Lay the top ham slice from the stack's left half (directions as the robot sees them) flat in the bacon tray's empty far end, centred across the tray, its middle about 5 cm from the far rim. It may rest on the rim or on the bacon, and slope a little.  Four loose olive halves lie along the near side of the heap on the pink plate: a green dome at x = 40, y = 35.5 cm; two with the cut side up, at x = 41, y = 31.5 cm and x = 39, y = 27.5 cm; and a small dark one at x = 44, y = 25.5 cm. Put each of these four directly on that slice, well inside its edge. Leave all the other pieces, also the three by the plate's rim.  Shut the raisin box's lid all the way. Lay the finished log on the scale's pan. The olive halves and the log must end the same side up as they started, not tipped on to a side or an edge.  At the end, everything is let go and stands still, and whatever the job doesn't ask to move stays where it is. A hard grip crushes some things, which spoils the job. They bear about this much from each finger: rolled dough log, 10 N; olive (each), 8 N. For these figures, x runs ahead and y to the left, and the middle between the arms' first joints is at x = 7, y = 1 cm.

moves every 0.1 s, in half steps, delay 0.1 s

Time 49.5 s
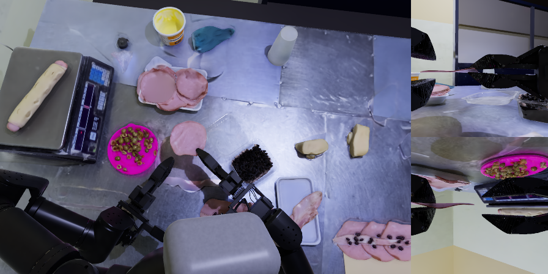C574 R488721305430501571500400501004e574714183 L470720297558500581500600501026e377666259

L498500496
hold
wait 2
L496500504e498496498
L489506515496496504500e496492500
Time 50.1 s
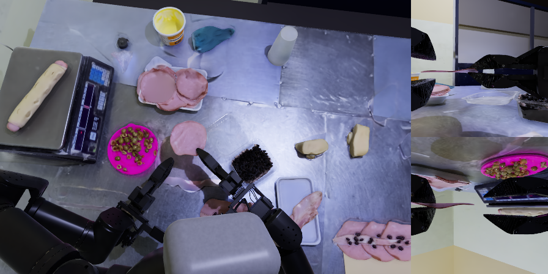C574 R488721305430501571500400501004e574714183 L470720297558500581500600500026e377665258

L479514534495492509500e496486500
L469516549493486513500e496482500
L456518563491482515500e494476501
L447516572489478515500e492470501
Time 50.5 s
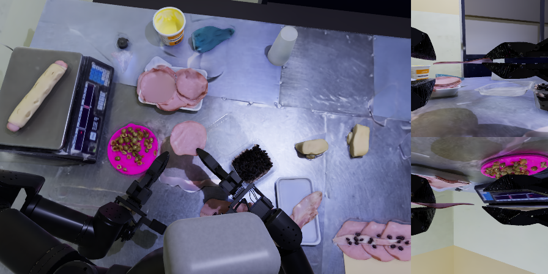C574 R488721305430501571500400501004e574714183 L464724303552508585493600495026e376663258

L436514579488474517500e492468499
L426510580484472516500e489464495
L419504577481470514500e487460491
L413500569479468512500e489462489
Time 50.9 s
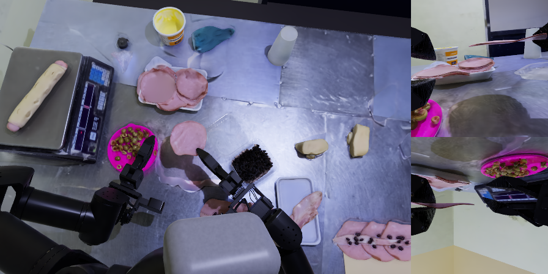C574 R488721305430501571500400501004e574714183 L450729318533526591483596479026e375657258

L414496559477466508500e489466487
L416492547477464506500e488468485
L423488532474464501500e488470483
L435484517471468495500e488470479
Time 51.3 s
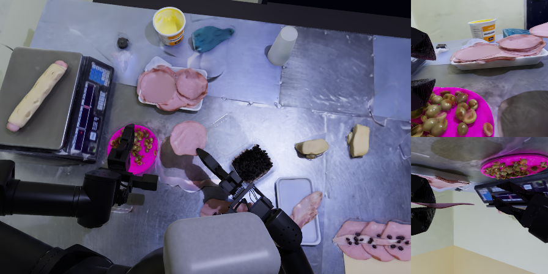C574 R488721305430501571500400501004e574714183 L432732327507546588485588455026e372650255

L446480503471470493500e487472475
L461482488471472489500e490480477
L478480478470474485500e490484477
L493478469470478483500e490486477
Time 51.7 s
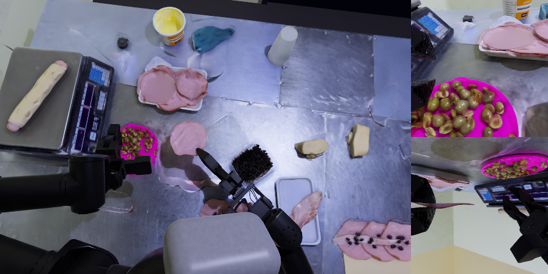C574 R488721305430501571500400501004e574714183 L421732324493567574501574433026e370645251

L508474461472482481500e492490477
L518472458474486481500e492492479
L526472455476490480500e492496481
L530472457478492480500e494498481
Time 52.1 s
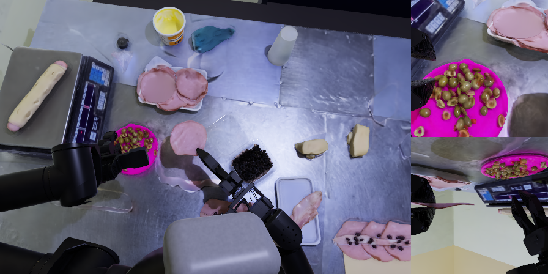C574 R488721305430501571500400501004e574714183 L423729313494583555519555419026e368643246

L532472457482494482500e494500484
L530474463484496486500e497500488
L527478469487498487500e497500490
L520484480491500491500e497502490
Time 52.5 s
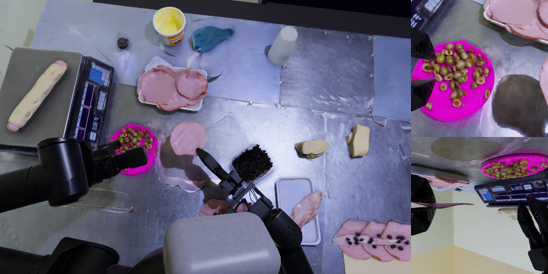C574 R488721305430501571500400501004e574714183 L429725304503591542528540413026e367643244

L513490487495500494500e497502492
L506494495e500500496
hold
hold
